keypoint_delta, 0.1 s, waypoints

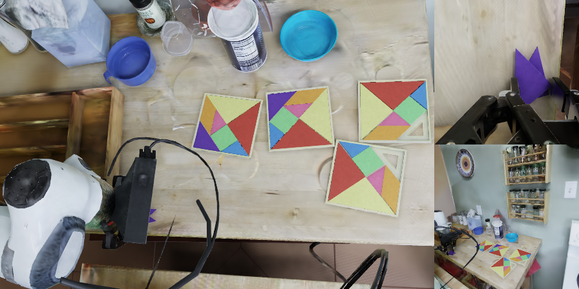R -372 841 127, 0 100 0, -10 0 -99, 41. Camera 856, -22 93 30, 97 23 0

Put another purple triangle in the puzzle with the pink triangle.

R500496500499500494501500506
